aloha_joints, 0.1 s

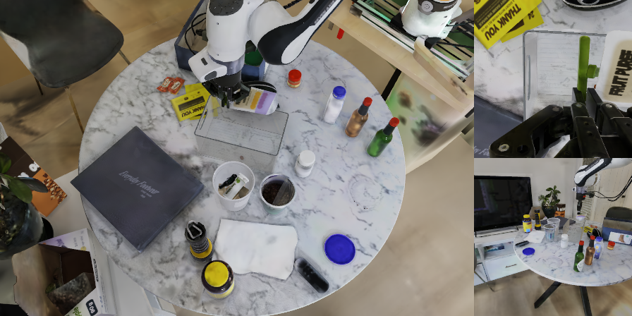R joints -13 51 1 -66 -2 120 -44, 757 -161 197, 3 -2 -100, -54 84 -3, 11. Camera 1135 309 1049, -30 -34 -89, -74 67 0
[-0.222, 0.884, 0.023, -1.146, -0.028, 2.102, -0.770, 0.12]

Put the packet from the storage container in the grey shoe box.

[-0.302, 0.690, -0.036, -1.362, 0.045, 2.091, -0.588, 0.00]
